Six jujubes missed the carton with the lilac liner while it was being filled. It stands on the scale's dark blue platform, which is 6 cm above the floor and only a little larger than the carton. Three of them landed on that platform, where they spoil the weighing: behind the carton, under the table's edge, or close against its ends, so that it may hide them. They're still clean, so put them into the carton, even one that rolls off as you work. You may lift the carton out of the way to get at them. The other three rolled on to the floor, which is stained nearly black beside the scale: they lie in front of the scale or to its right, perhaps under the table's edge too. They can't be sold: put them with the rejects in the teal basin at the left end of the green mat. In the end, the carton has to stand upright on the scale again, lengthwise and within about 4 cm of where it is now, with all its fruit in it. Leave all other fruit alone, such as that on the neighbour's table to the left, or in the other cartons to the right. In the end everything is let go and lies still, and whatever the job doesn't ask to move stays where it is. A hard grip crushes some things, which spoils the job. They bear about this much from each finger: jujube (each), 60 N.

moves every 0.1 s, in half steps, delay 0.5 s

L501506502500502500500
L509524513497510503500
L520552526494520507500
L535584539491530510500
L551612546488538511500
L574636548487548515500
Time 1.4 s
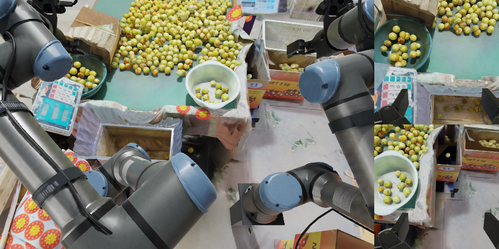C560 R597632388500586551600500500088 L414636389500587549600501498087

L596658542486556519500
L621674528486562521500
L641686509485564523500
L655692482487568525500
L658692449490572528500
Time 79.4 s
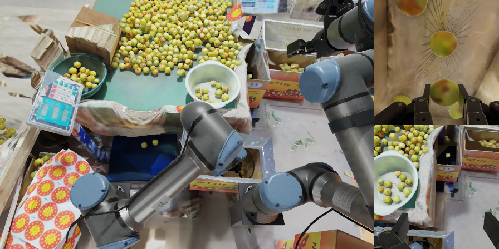C560 R597632388500586551600500500088 L545824349471596494513498401035

L500506500
L500506500
L498506499
L498508499
L500508500
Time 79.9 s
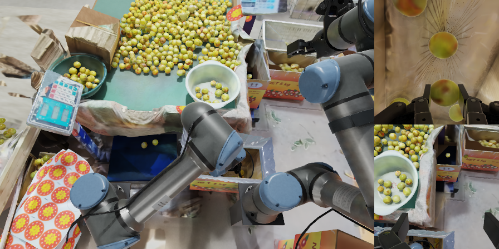C560 R597632388500586551600500500088 L545826349471596494513498401035

L500508500
L500504500
L500502500500500500514
L500502500500500500511
L500502500500500500511
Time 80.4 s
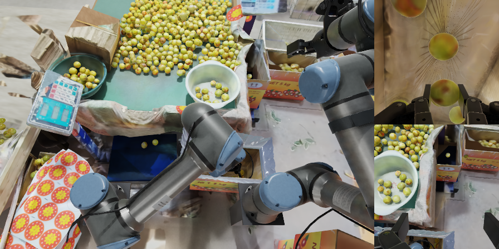C560 R597632388500586551600500500088 L545827348471596494513498401035

hold
hold
hold
hold
hold
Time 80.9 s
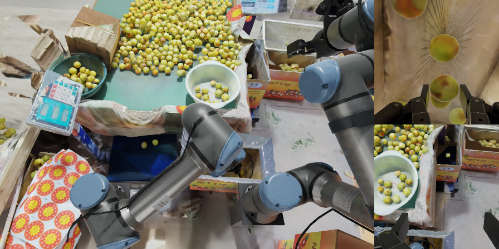C560 R597632388500586551600500500088 L545828349471596494513498401043

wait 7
L499488502500502500500
L495456509503506497500
L487408515506512493500
L477362523511516491500
L465332521513518491500
L449316517515520492500
L434312506515522490500
L420318496517522490500
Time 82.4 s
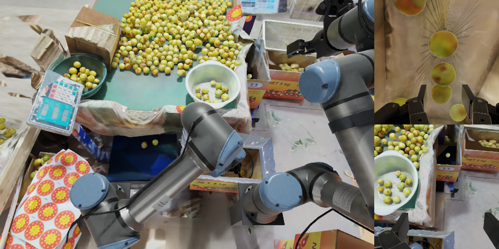C560 R597632388500586551600500500088 L545823349472596496511499401045

L413334486519522493500
L410358481518520495500
L417386478514516496500
L433418481511512497500
L458450486507508498500
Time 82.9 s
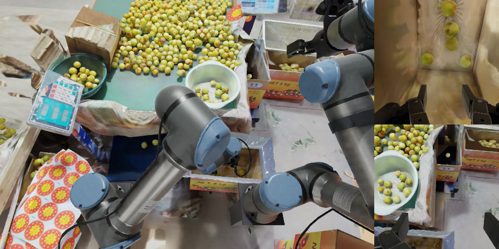C560 R597632388500586551600500500088 L534785352479597510495509401045

L481478493
L494494498
hold
hold
hold
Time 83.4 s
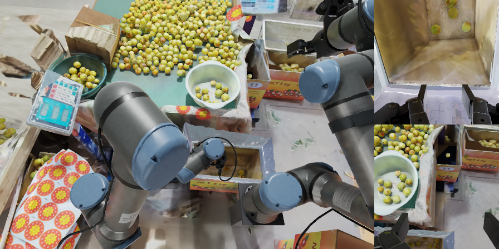C560 R597632388500586551600500500088 L516758347485596524483521404045

hold
L491508510501500502500
L465534536502504509500
L425568568503510520500
L382598587501514527500
L349610586498518535500
L328610570493518538500
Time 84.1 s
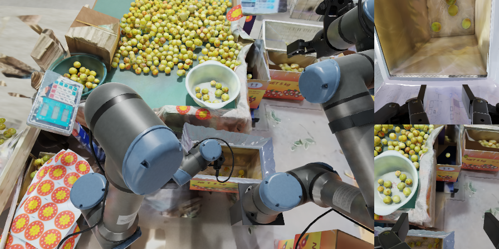C560 R597632388500586551600500500088 L514756347486596525482522404045

L322600547489518538500
L334582521486514534500
L364560503488510528500
L412534496491506518500
L461514497496504507500
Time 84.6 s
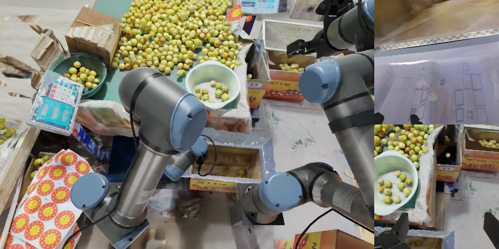C560 R597632388500586551600500500088 L491774363471592527469518407045

L490504499
hold
hold
hold
hold
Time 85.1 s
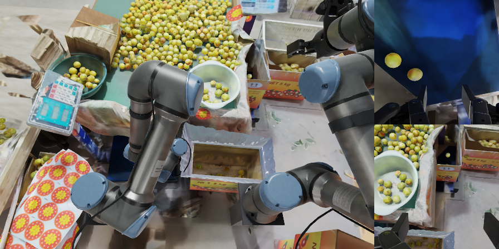C560 R597632388500586551600500500088 L461789367454586523458502409045

L505512520501504502500
L514542568506518510500
L524578621512534518500
L527602641514542525500
L521600622512538524500
L511572580507526519500
L505534535504512509500
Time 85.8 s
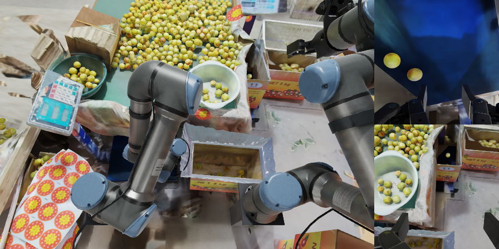C560 R597632388500586551600500500088 L461791369454585525456502410045

L500508508
hold
hold
hold
L494508507500500500515
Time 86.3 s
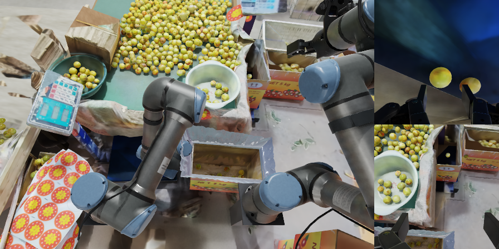C560 R597632388500586551600500500088 L465809394450575544434500425045

L488518511500500500515
L484520512500500500514
L487520511
L486518513
L488520513
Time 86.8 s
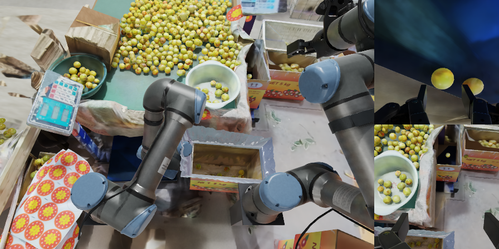C560 R597632388500586551600500500088 L465810395450574545434500425046

L488518511
L489516509
L490514507
L491512508
L492512506
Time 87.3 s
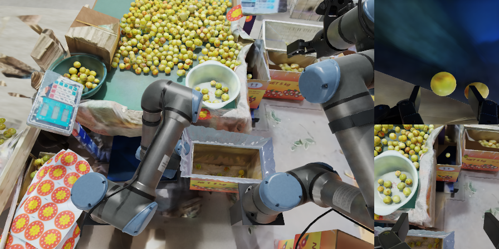C560 R597632388500586551600500500088 L462814397450574545434500425061

L494510507
L495508505
L499504504500500500460
L500500500500500500460
L500500500500500500460
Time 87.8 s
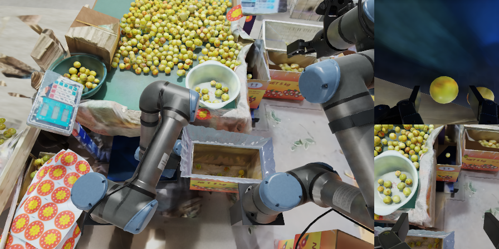C560 R597632388500586551600500500088 L460818399450574545434500425061

L500500500500500500460
L500500500500500500465
L500500500500500500465
L500500500500500500465
hold
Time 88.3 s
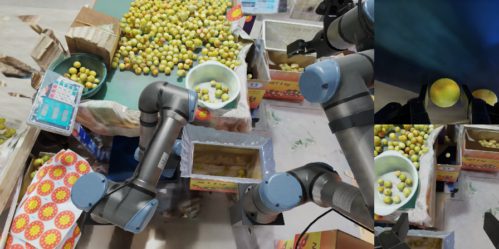C560 R597632388500586551600500500088 L459819400450574545434500425038

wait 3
L503488497
L506478493
L510468493
L507474496
L504486499
L502496501
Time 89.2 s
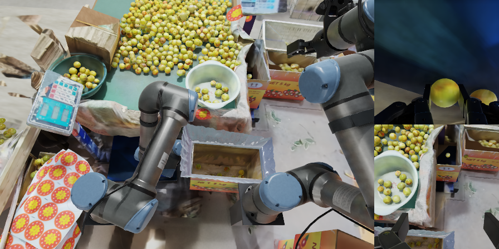C560 R597632388500586551600500500088 L459819400450574545434500425034

hold
hold
hold
hold
L506490487497496497490
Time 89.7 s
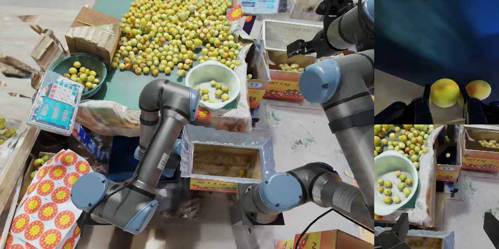C560 R597632388500586551600500500088 L460814399450574545434500425034

L513472446485490487490
L521444383472478475490
L520420321463466471490
L510408282460458474490
L497414285463460483490
L493438342474470490490
L497470424488486497490
L499492481
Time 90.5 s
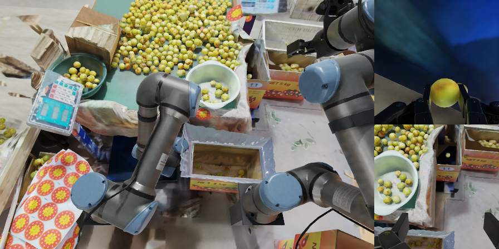C560 R597632388500586551600500500088 L463808385454583531441497420034

hold
hold
hold
L512494503502498499490
L548472520512496495490
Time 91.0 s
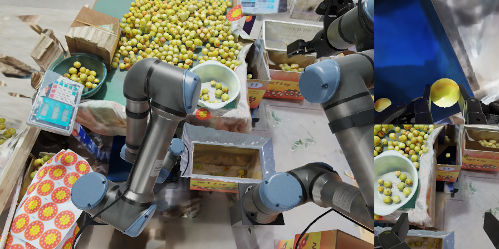C560 R597632388500586551600500500088 L463793350459591502460484410034

L600440535522494488490
L647404538531494480490
L675376521534492474490
L684358496533492470490
L670358471527492470490
L636376460520494473490
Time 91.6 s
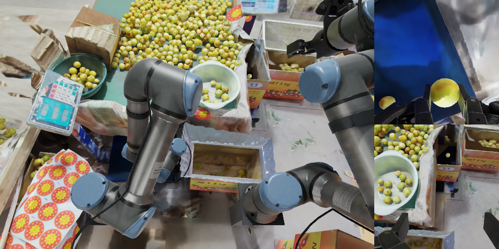C560 R597632388500586551600500500088 L468790352461592506461489409034

L586414466512496480490
L538460482505498491490
L510490494
hold
hold
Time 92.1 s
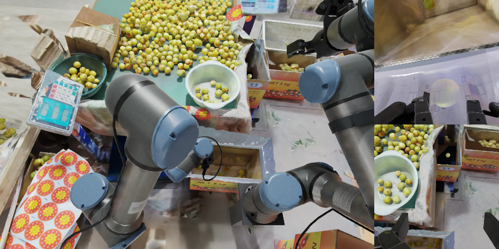C560 R597632388500586551600500500088 L505762353479594526467518407034

hold
L510508503498498499490
L533528507496494499490
L565560514490486499490
L591596517485478500490
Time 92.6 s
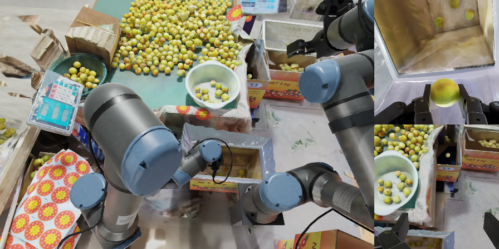C560 R597632388500586551600500500088 L513754349484594529470524408034

L608628516480472503490
L614654509480468505490
L610672500479466507490
L595682488479466507490
L577678478481468509490
L558660473485472508490
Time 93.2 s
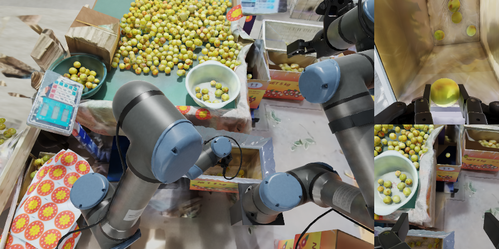C560 R597632388500586551600500500088 L525767352482596521479517404034

L539628474489478509490
L520584481492486506490
L507538490497494503490
L501510496
hold
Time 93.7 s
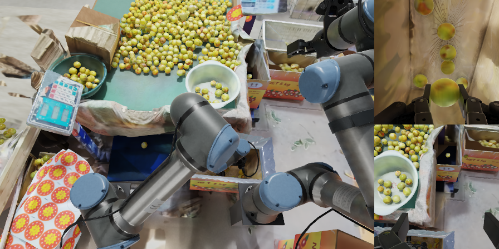C560 R597632388500586551600500500088 L548805351474597500505502400034

hold
hold
L500506500
L500510500
L500512500
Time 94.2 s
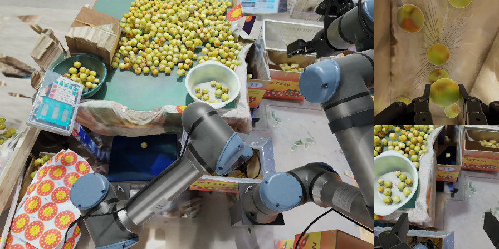C560 R597632388500586551600500500088 L552819348471596494513498401034

L500512500
L500510500
L500510500
L500508500
L500508500
L500508500
L500508500
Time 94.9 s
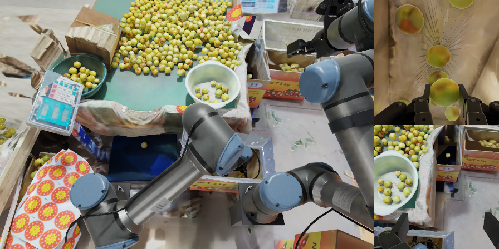C560 R597632388500586551600500500088 L552821348471596494513498401034

L500506500
L500506500
L500506500
L500506500
L502506501
